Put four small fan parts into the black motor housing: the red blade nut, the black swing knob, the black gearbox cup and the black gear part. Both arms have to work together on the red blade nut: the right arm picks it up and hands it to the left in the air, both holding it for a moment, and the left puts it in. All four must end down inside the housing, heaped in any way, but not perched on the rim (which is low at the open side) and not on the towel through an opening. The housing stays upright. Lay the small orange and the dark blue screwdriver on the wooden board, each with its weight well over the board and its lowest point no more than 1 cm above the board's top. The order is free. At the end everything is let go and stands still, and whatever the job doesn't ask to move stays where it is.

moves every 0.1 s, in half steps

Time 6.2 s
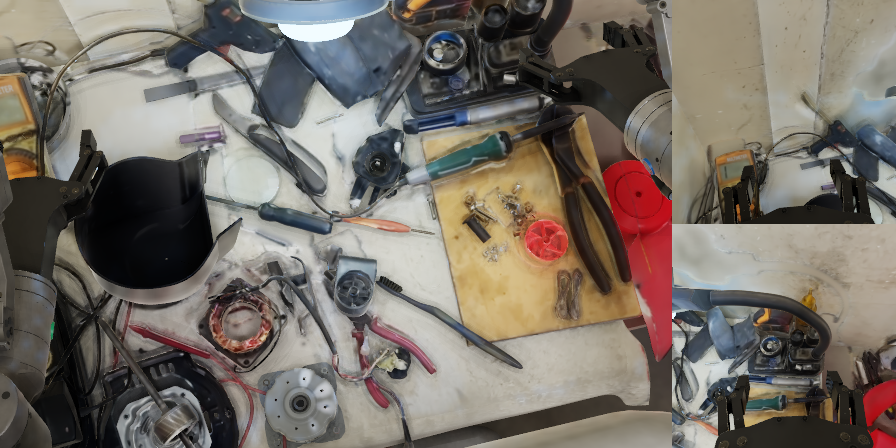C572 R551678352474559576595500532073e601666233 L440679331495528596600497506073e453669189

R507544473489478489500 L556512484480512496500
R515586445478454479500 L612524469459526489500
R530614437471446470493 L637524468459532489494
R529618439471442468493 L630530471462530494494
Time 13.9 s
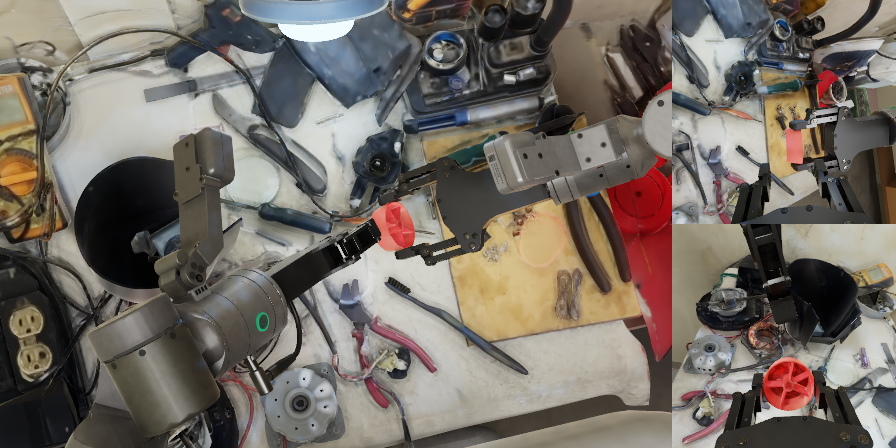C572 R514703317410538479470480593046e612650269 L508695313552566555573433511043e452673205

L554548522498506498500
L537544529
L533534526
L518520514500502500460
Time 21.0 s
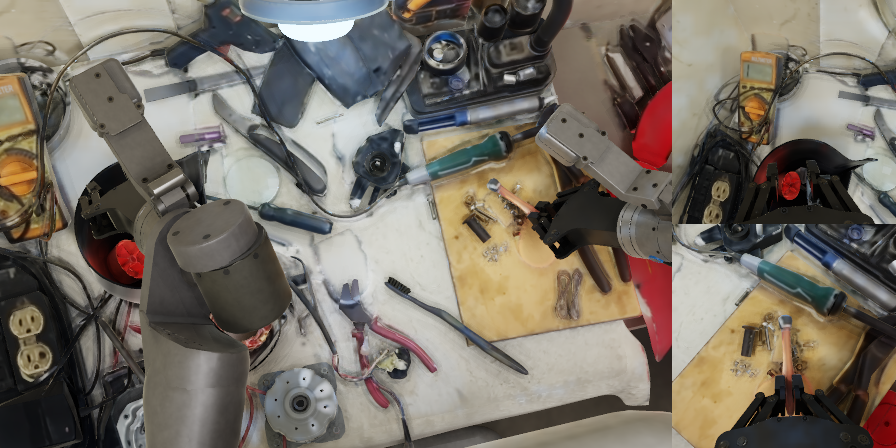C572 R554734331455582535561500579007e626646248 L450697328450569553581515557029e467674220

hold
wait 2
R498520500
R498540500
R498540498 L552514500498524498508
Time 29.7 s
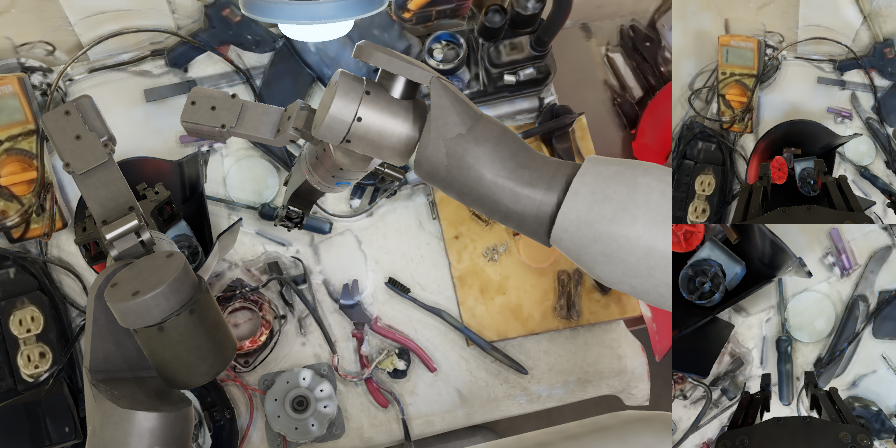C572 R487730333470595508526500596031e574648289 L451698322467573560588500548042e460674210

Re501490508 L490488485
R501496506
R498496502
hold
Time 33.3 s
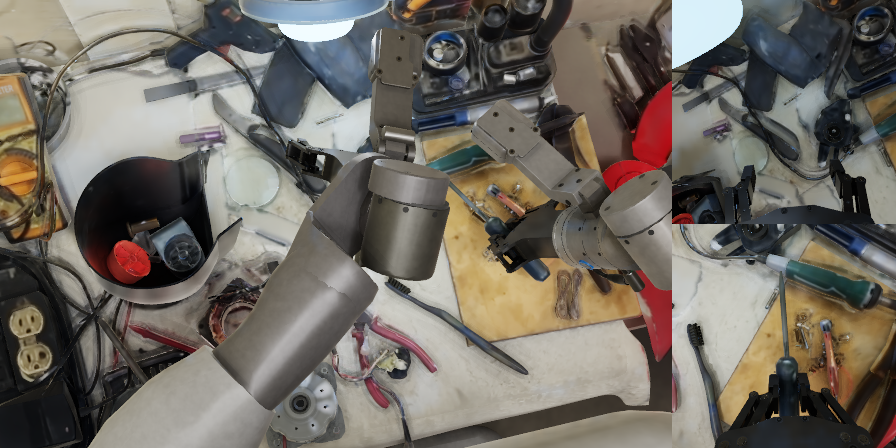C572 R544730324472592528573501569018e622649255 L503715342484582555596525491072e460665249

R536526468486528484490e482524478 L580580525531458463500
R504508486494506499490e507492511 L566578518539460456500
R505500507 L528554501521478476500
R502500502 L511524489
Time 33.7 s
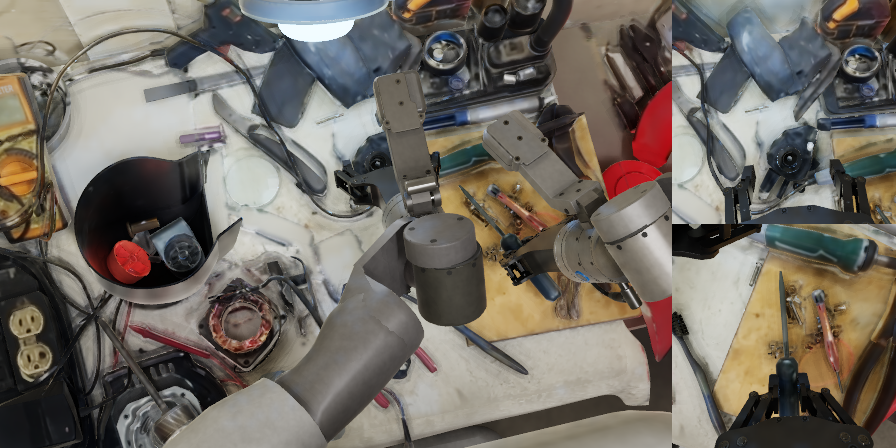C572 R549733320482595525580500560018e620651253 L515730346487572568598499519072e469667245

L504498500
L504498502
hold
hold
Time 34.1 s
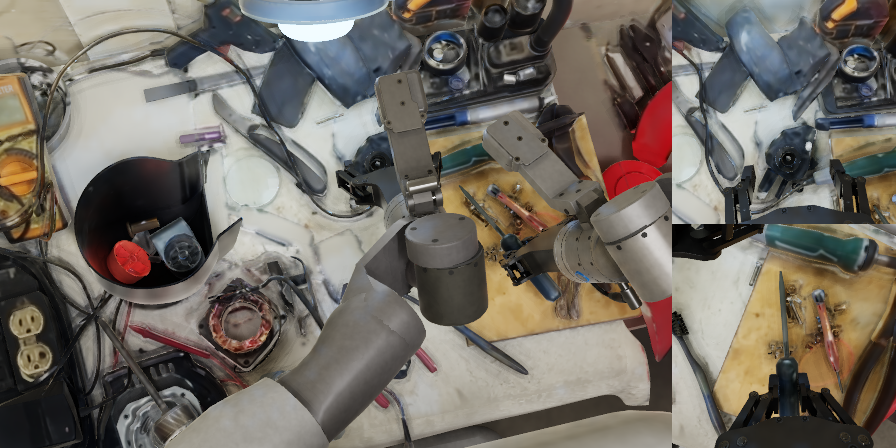C572 R549733320482595525580500560017e620652253 L515730346487572568598499519072e469666246

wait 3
R500522500 L497520512
R500542498 L493542525500498500500
R498542496 L489542523
R498528500 L492532519
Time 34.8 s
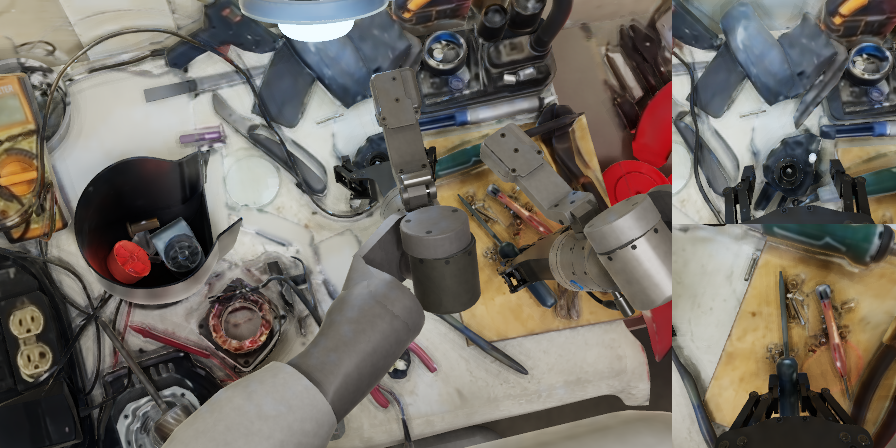C572 R549740320482595525581500559017e619652254 L515736350487572568598498520072e471664249

R498512502500500500514e502492518 L496526516
R498502500500500500514e506488519 L494520517
R504498502500500498511 L494514515
R500498502 L492510513
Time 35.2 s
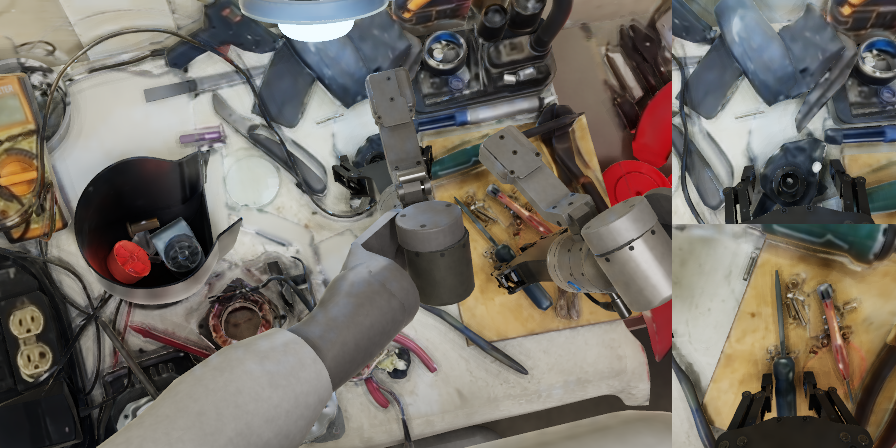C572 R549741320482595524581500559030e620650255 L514741352487573568598498521072e471659257

R504466500504500502500 L497506508502502502460
R510432499507500505500e541462495 L498502504502502502460
R530404516526500517500e579418475 L500500500500500502460
R542386533545498529500 L500502500500500502460e498488514
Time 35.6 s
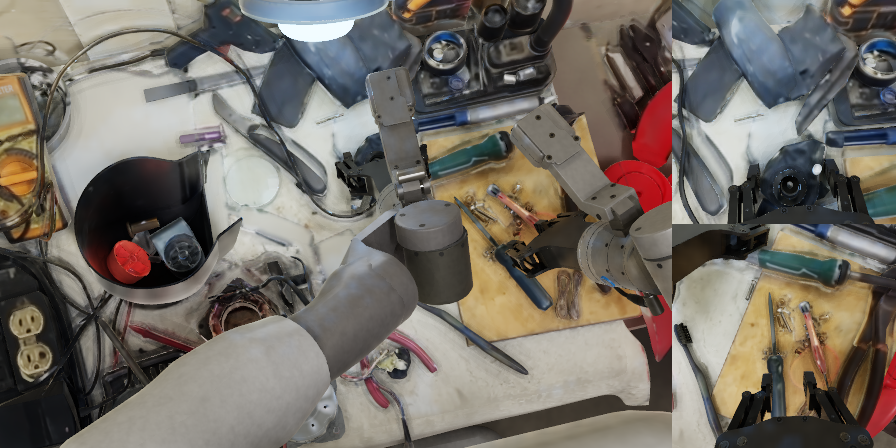C572 R552724324472588539581500558030e629641253 L514741353487572568598498520062e469657260

R537436510526498515500 L490498501502514502460
R517490490 L482496502502528502490
R501504492 L470492496500526502490
L477484493502520502490
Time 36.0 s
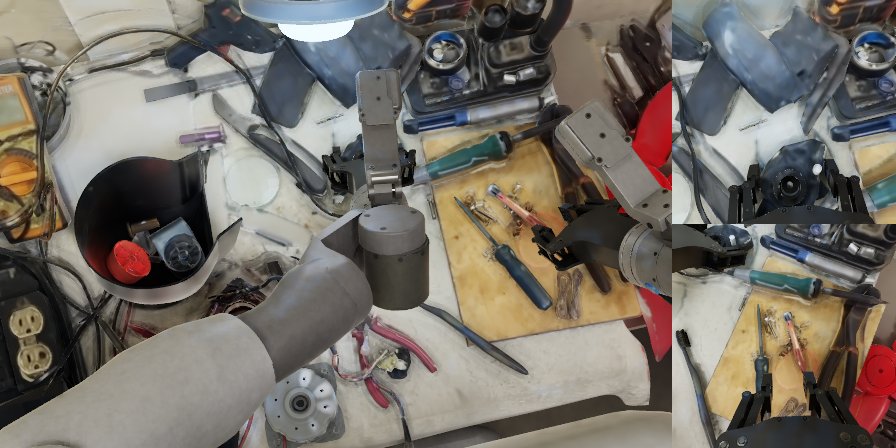C572 R555720324468584544581499559030e635633250 L511740353497571570600500504062e458657261

L489478493502510500490
L493476491
L500472496
L502472500500502498490
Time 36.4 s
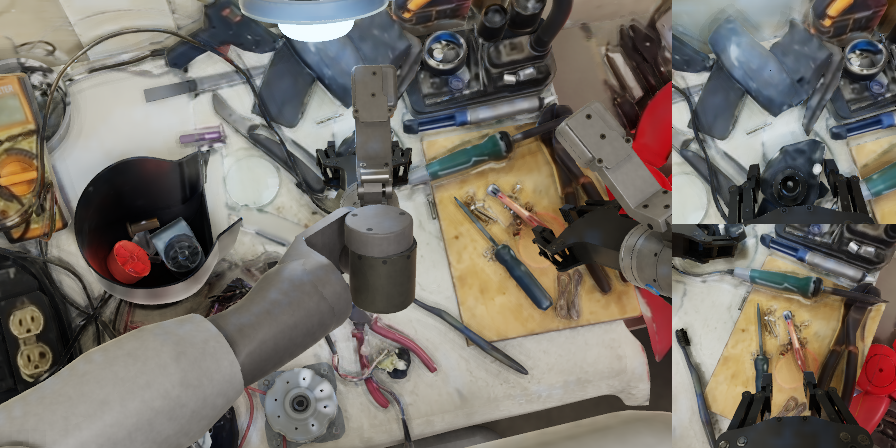C572 R555720324468584544581499559030e635633250 L510734352500570571600500501062e452656260

L480446482500486502490
L452422460497468506490
L443412455498466504490e466510478
L431414456496468504490e463512473
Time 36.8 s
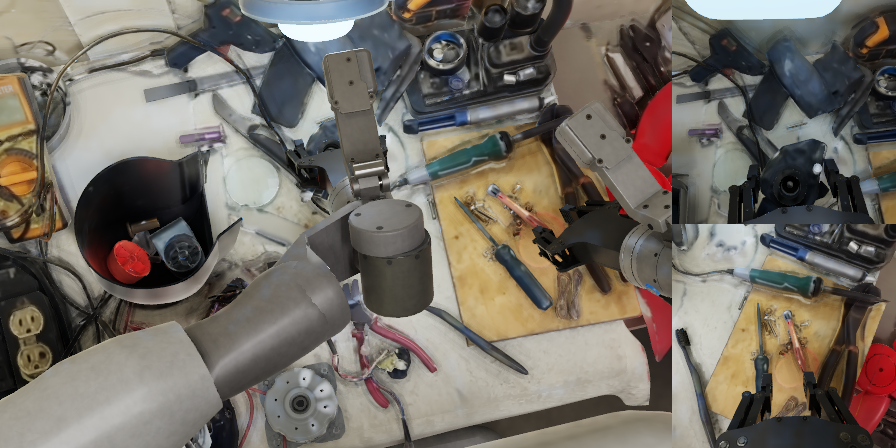C572 R555720324468584544581499559030e635633250 L499718346481570569598505521062e448658256

L428430459496474502490
L437444466498482500490
L429460457494482497490e586592353
L420472444491478493490
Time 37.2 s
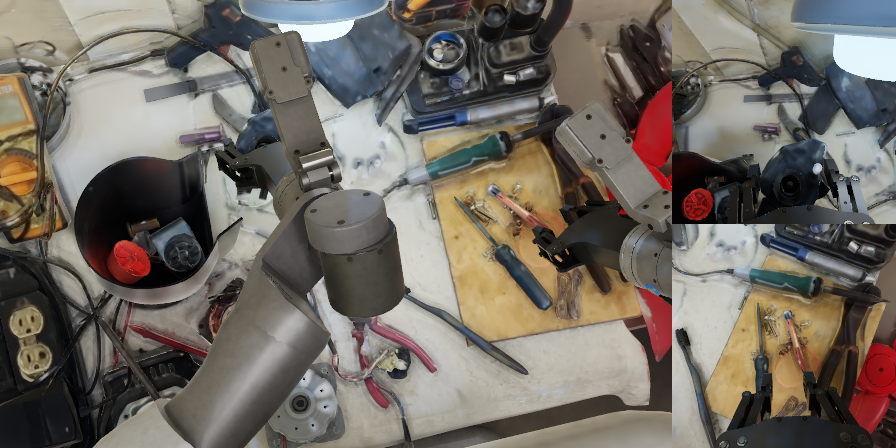C572 R555720324468584544581499559030e635633250 L482704341468569565593510535062e453669237

L408468447495480491490
L403462452501484494490
L395476449505482489490
L396492445510480483490e484508414
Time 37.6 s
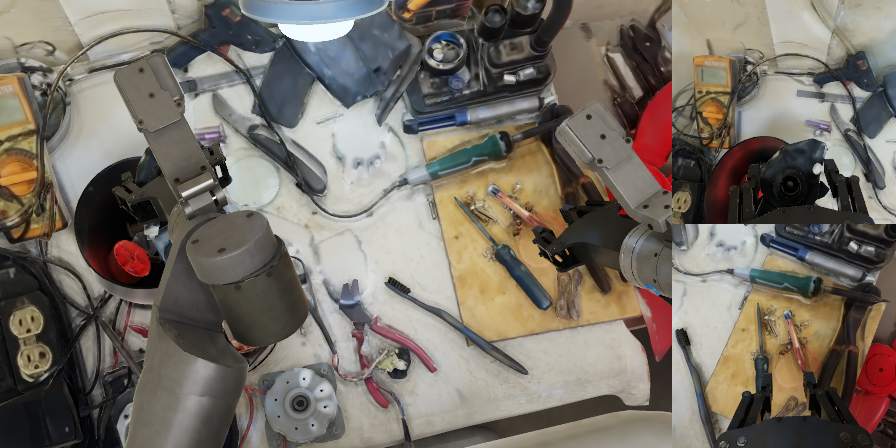C572 R555720324468584544581499559030e635633250 L459697331463569562588504548062e455673222

L442500465507488491490e501504442
L494506483501496494490
L518502502
L518500504
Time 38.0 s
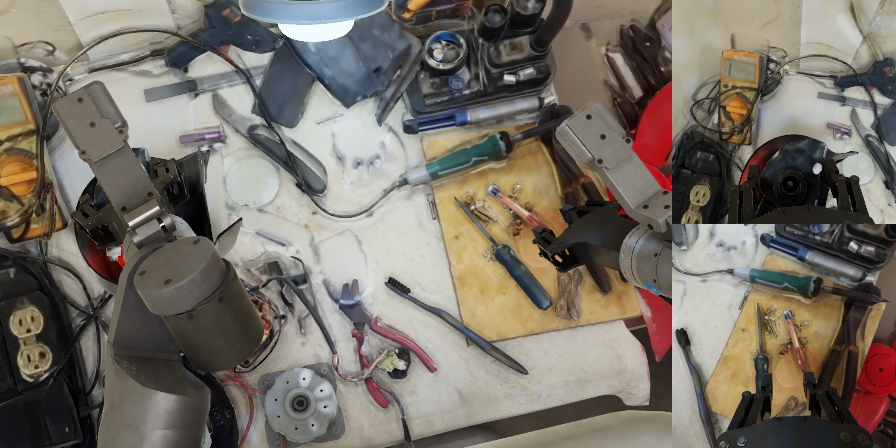C572 R555720324468584544581499559030e635633250 L452697327461569561585502552062e455674215

L518500504
L518500502
L514500502
L508500501
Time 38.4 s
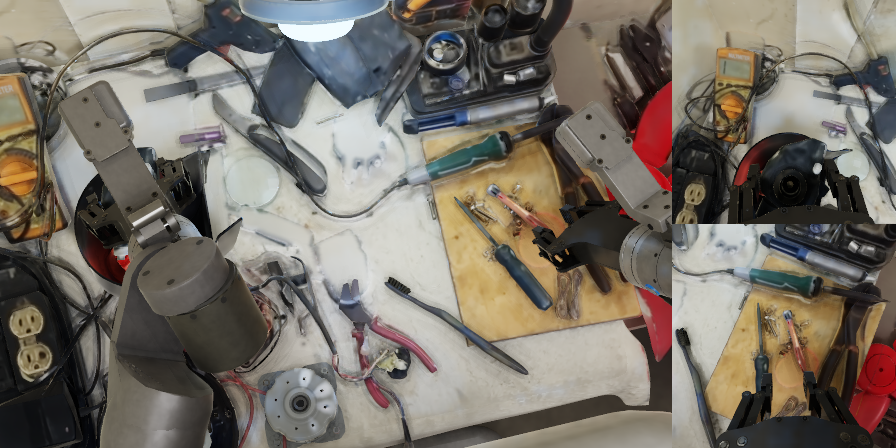C572 R555720324468584544581499559030e635633250 L454698327463569562586500551062e455674215

L504498502
hold
hold
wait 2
L506542499489502495490
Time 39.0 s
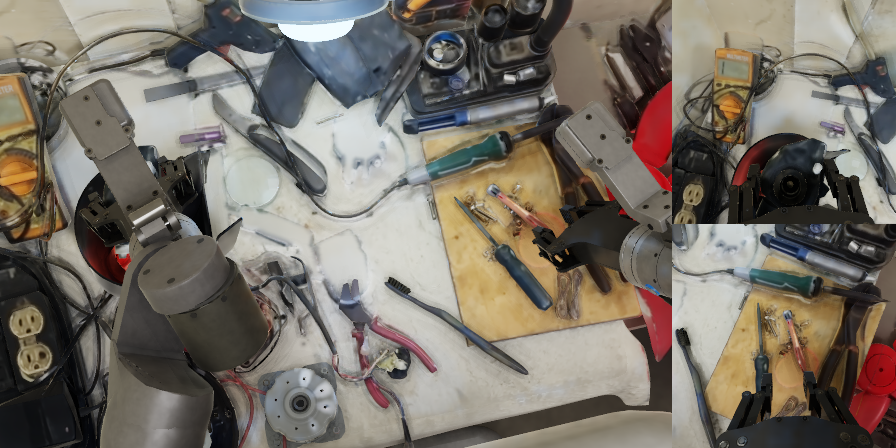C572 R555720324468584544581499559030e635633250 L455699328464570561586500551062e455674216

L510580497479502489490
L500594498475498487490
L496590500477498487490e528500521
L494582503479498489490e521500525
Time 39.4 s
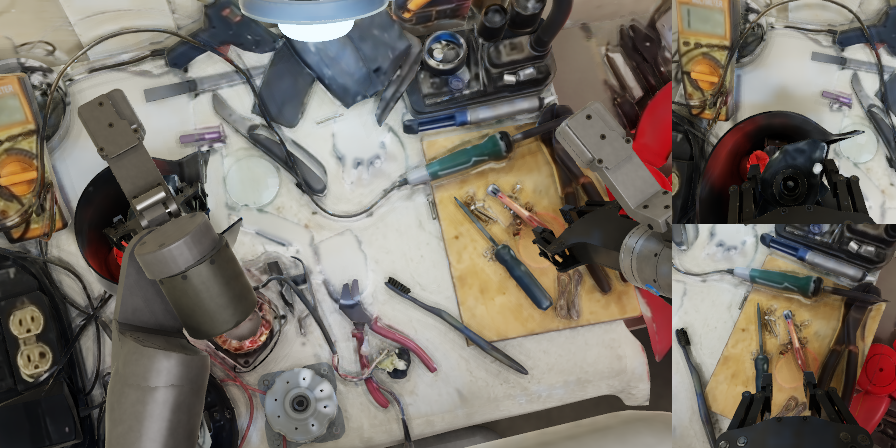C572 R555720324468584544581499559030e635633250 L456717327471582549586501550062e459674220

L494576501479498489490
L491558507485498492490
L491548507489498493490
L496528504493500495514
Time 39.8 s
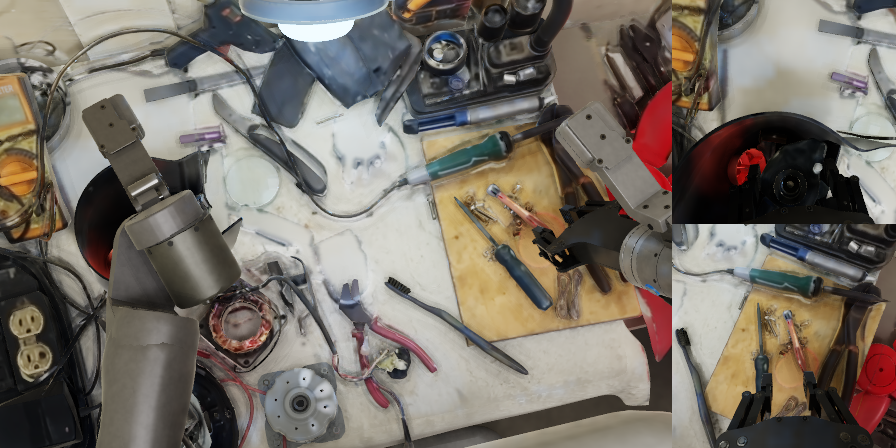C572 R555720324468584544581499559030e635633250 L456728328476588540586501551062e459673224

L496510502498500500510
L498502502500500500508
Le490500503
L500462496509500505500
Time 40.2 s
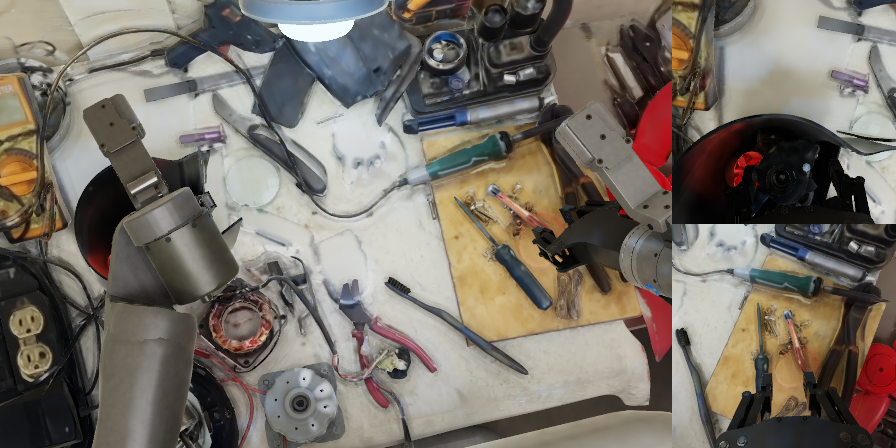C572 R555720324468584544581499559030e635633250 L456728328476588541586501551070e459673224

L497422492521500513500
L505398493527500513500
L503388494528500515500
L504382498526500515500
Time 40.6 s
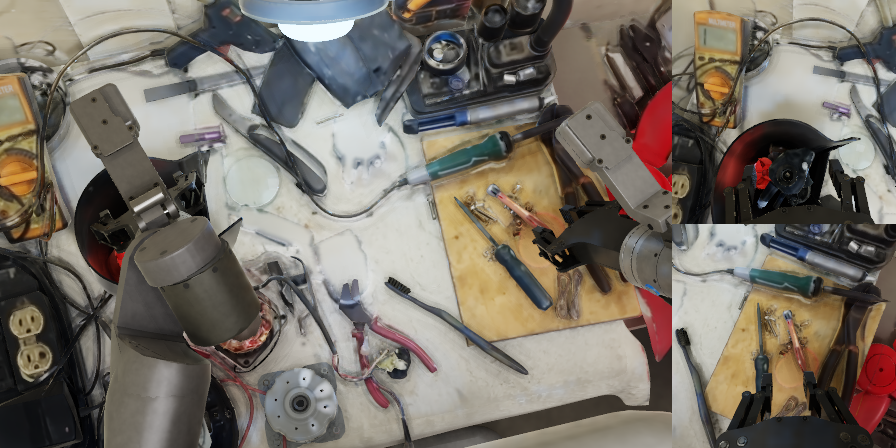C572 R555720324468584544581499559030e635633250 L455709328467577554586501551070e458674218

L504384498525502513500e520502480
L504432498513502506500e522502486
L508486497
hold
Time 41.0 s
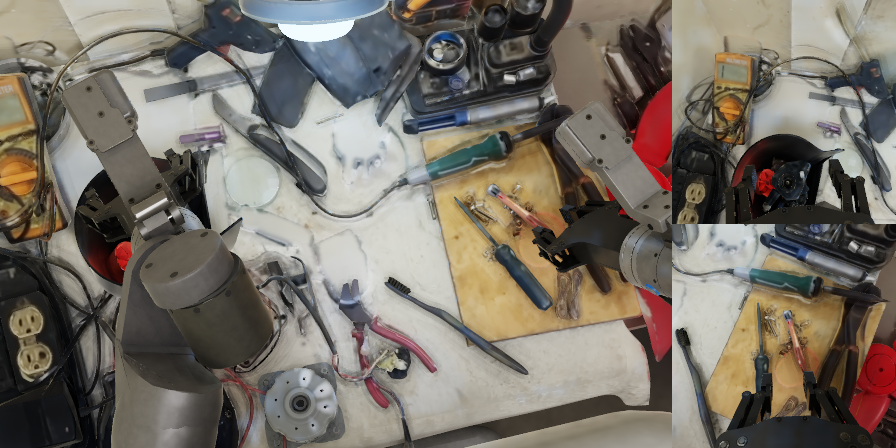C572 R555720324468584544581499559030e635633250 L456694328463569562586500551070e461674216

hold
hold
hold
hold
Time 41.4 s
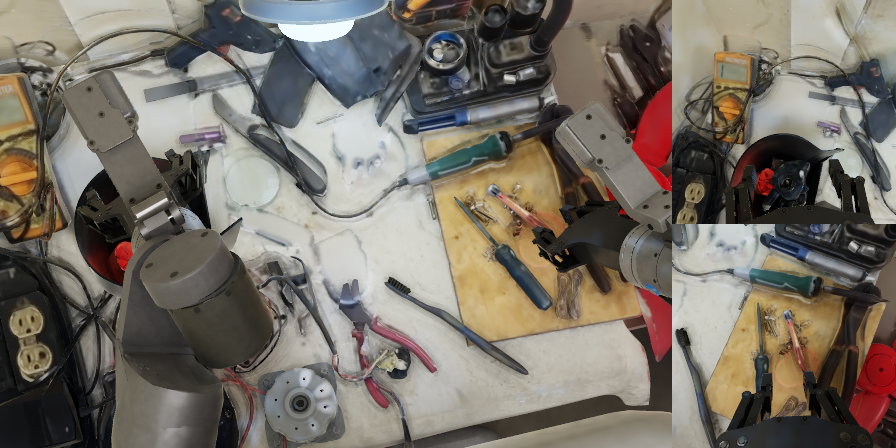C572 R555720324468584544581499559030e635633250 L456694328463570562586500551070e461674216

hold
hold
hold
hold
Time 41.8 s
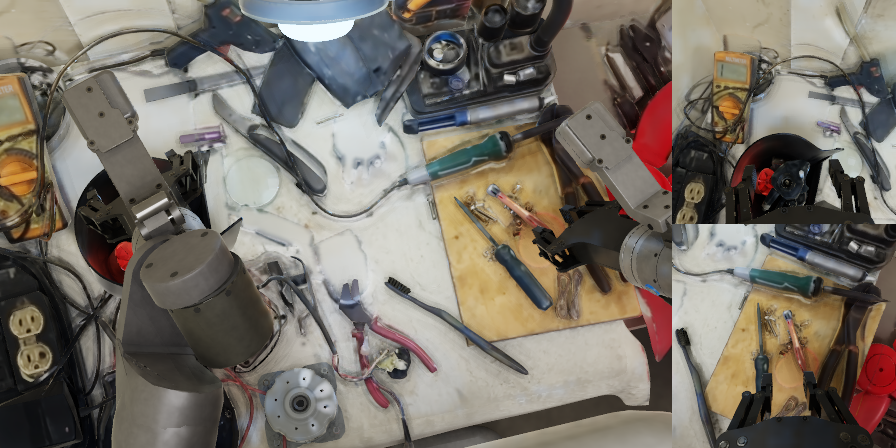C572 R555720324468584544581499559030e635633250 L456694328463570562586500551070e461674216

hold
hold
hold
hold
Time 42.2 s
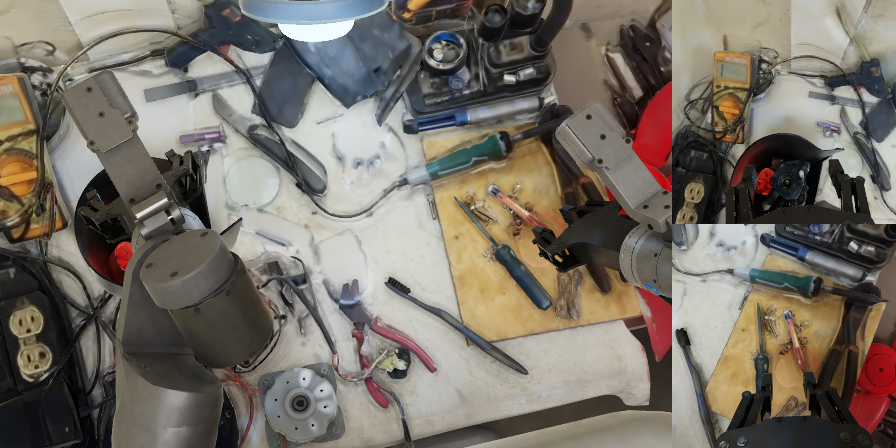C572 R555720324468584544581499559030e635633250 L456694328463570562586500551070e461674216

done
